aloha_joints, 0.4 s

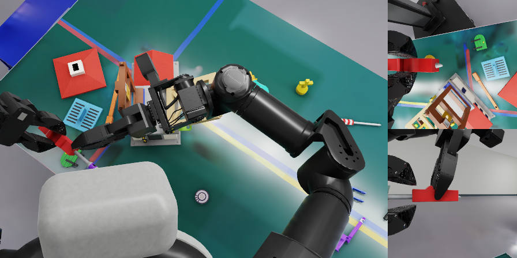R joints -60 -33 66 -99 -149 57 -11, 261 142 338, -40 90 -18, 18 -12 -98, 34. L joints -16 113 -1 -145 -141 -9 62, 276 194 337, 3 -32 -95, 78 -58 22, 22. Camera 78 -111 1114, 29 2 -96, 6 -100 0
[-0.281, 1.981, -0.012, -2.538, -2.457, -0.154, 1.076, 0.24, -1.042, -0.573, 1.149, -1.726, -2.599, 0.994, -0.190, 0.37]

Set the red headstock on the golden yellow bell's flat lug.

[-0.281, 1.981, -0.012, -2.538, -2.457, -0.154, 1.076, 0.00, -1.094, -0.789, 1.129, -1.874, -2.715, 0.972, -0.328, 0.38]
